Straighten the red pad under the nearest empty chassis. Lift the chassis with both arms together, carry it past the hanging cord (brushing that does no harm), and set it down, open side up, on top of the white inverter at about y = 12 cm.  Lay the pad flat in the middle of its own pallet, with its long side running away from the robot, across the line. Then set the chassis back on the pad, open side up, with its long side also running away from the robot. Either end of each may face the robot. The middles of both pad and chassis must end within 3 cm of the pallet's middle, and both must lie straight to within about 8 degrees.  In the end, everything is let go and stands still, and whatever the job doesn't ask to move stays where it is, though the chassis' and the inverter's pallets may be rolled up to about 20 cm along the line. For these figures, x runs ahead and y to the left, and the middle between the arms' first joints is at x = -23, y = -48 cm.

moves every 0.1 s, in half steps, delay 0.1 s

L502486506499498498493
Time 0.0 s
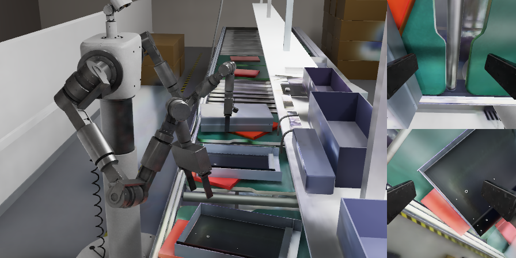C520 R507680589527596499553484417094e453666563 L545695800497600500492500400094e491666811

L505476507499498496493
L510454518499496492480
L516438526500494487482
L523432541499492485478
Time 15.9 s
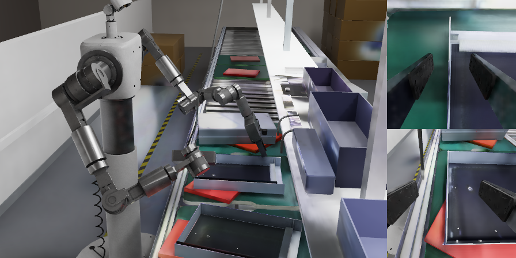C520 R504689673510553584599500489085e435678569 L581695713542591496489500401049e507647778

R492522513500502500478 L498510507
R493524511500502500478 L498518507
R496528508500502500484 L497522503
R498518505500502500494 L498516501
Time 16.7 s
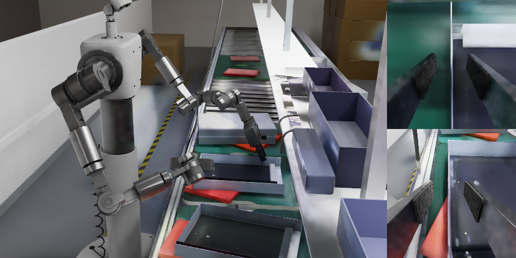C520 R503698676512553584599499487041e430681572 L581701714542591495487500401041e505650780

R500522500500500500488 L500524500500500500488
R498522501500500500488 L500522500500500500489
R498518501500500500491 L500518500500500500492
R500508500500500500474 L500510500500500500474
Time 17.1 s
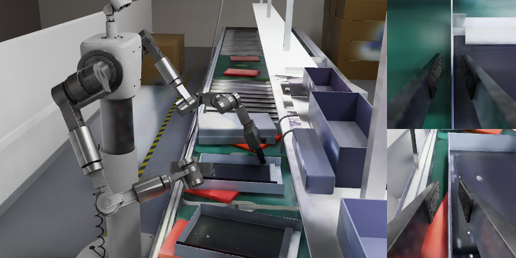C520 R503702676511553584599499487025e429681572 L581705714542591495487500401025e505651781

R500502500500500500477 L498502501500500500476
R500500500500500500495 L498500501500500500494
hold
hold
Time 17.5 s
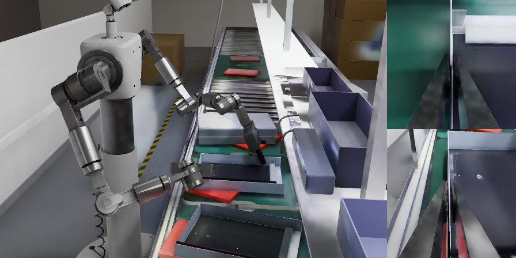C520 R503703676512553584599500487003e429681572 L581706713542590494487500401003e504651781

hold
R500496500 L500496500
R500492500 L500492500
R501482502500498500498 L500482506
R503474503500496500498 L498474513500496500498
R510464509500490500498 L497464533500490500498
R514458514500486500498 L493458551500486500498
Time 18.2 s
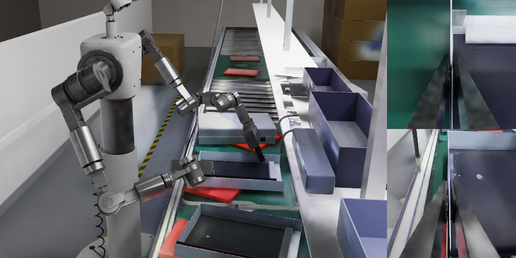C520 R503699676509553584599501489003e432680573 L580703716542591495489500401003e505651782

R519456517499484498498 L492456560500484500498
R519458517500484500498 L492458560500484500498
R521456518500484500498 L492460560500484500498
R521458518499482498498 L491460558500484500498
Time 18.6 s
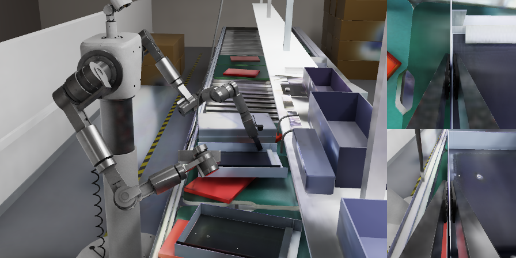C520 R506690680499553585600501501003e445677576 L578694728542591500501500400003e506652787

R522456520502482499498 L490458561500484500498
R524454521502482499498 L489456563500482500498
R524456519499484498498 L488458557500484500498
R521460518499484498498 L490462550499486498498
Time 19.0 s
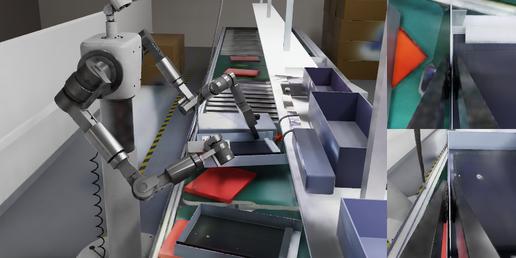C520 R510682684488553584599501513003e459671581 L575685741541591506514500401003e506652792

R515470514500488500498 L494474536499490498498
R510480509500494500498 L495484523500494500498
R504490505 L497492510
L499496503
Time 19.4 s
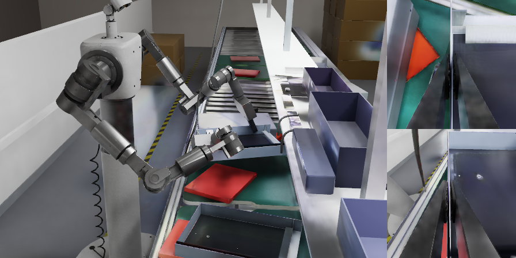C520 R513677686483553583598500520003e467667584 L574680748541591508521499402003e507652794

hold
hold
R502500506 L502500506
R502500512 L503500514
R503500520 L504500522
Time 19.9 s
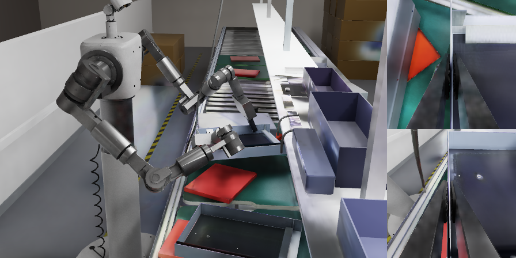C520 R513676687482553583598500521003e468667585 L574680749541591508521499402003e507652795

R503500527 L503500527
R502500529 L504498528
R502500529 L504500528
R504500528 L504500528
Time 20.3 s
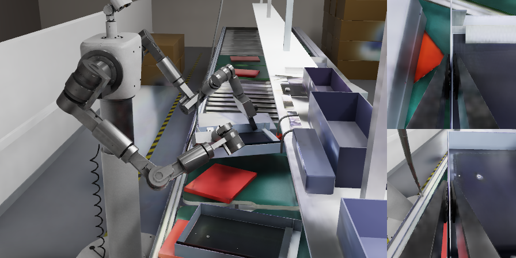C520 R514676693483553583598500520003e469666589 L575680754541591508521500402003e507652799

R504500528 L502500529
R502500525 L502500525
R500498525 L502500525
R501500527 L503500527
